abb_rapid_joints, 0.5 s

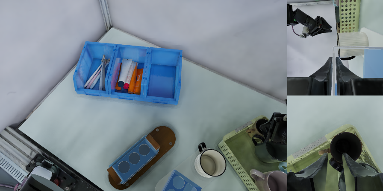R joints -5 118 96 -24 -26 -24, 536 -293 135, 66 38 -65, 49 -87 -1, 24. L joints -86 121 44 71 -35 89, 156 -148 120, 62 -78 -6, -2 7 -100, 4. Camera 149 -28 770, 38 24 -89, 52 -86 -2
T_ROB_R: MoveAbsJ [-4.8,118.4,95.9,-24.0,-26.0,-23.6], vmax, fine, tool0;
T_ROB_R: g_MoveTo 24.2;
T_ROB_L: MoveAbsJ [-86.3,121.1,44.2,71.4,-34.8,88.7], vmax, fine, tool0;
T_ROB_L: g_MoveTo 3.6;

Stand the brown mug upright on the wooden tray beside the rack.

T_ROB_R: MoveAbsJ [-4.8,118.6,95.9,-24.0,-26.0,-23.6], vmax, fine, tool0;
T_ROB_R: g_MoveTo 24.0;
T_ROB_L: MoveAbsJ [-86.4,126.4,44.3,79.6,-37.2,89.4], vmax, fine, tool0;
T_ROB_L: g_MoveTo 0.0;
